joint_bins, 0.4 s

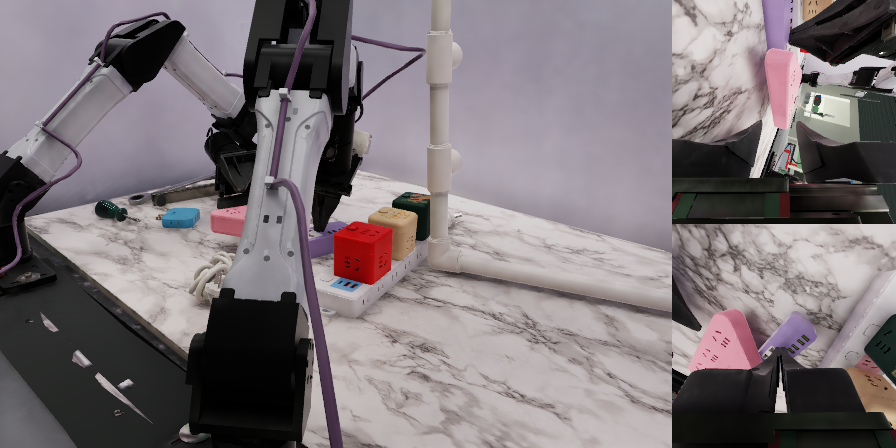R joints 39 136 118 -48 -6 11, 393 50 48, 24 33 -91, 51 -84 -18, 0. L joints 4 141 100 -88 68 42, 337 188 57, -18 -93 -31, -6 -30 95, 53. Camera -208 -612 369, 65 68 -34, 73 -69 0

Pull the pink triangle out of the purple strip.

128 128 128 128 128 128 0 128 129 129 126 129 129 155
